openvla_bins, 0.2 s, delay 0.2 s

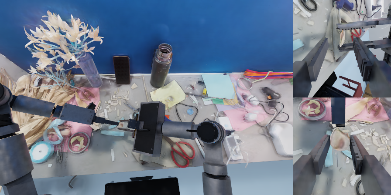R -96 106 488, -79 8 61, 15 -94 31, 24. L -126 98 476, 78 31 54, 60 -13 -79, 30. Camera 622, 6 -44 -90

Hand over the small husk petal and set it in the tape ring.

126 128 128 128 128 128 0 129 128 128 128 128 128 81
